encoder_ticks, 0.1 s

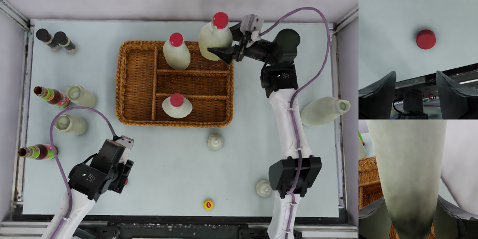R joints 5 145 132 8 -66 -4, 614 -96 226, 32 95 -3, 95 -32 -1, 45. L joints -24 86 64 -66 -1 -3, 207 214 99, 5 -2 -100, -36 -93 0, 54. Camera 302 1 1008, 11 0 -99, 1 -100 0
2109,3701,3554,2138,1294,2007,45,1776,3023,2771,1302,2039,2014,54

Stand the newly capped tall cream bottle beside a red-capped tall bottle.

2111,3702,3552,2134,1291,2009,30,1762,3056,2738,1345,2041,1930,55
